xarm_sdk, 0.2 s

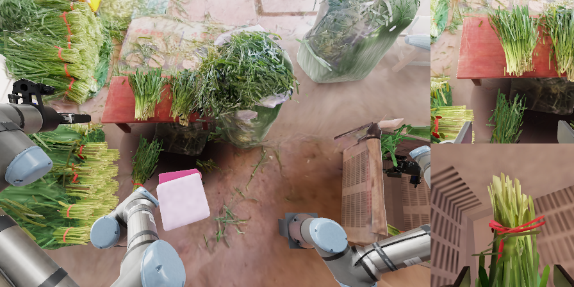R 361 -977 175, 38 60 -71, -79 61 10, 88. L 378 493 671, 50 1 -87, 0 -100 0, 88. Camera 71 9 1229, 36 0 -93, 1 -100 0
right.set_servo_cartesian([360.7, -976.8, 175.5, 172.1, 44.3, -133.3])
right.set_gripper_position(850)
left.set_servo_cartesian([377.9, 493.1, 671.4, -179.7, -29.9, 0.0])
left.set_gripper_position(850)

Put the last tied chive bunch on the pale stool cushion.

right.set_servo_cartesian([359.2, -979.2, 177.2, 172.2, 44.3, -133.3])
right.set_gripper_position(848)
